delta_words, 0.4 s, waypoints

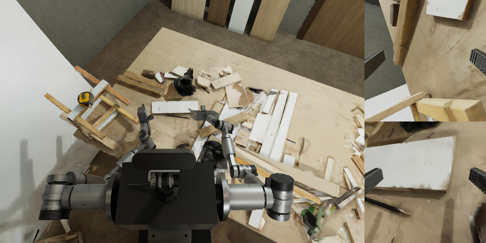R 105 1251 800, -33 62 71, 94 29 18, 92. L -229 1219 758, -11 54 83, 17 84 -52, 91. Camera 1314, 1 87 49, 100 -1 0

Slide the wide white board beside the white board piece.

R right 0 tipaway 0 L right 11 down 14 away 56 tipnear 2 cw 11 tipleft 5 open 1
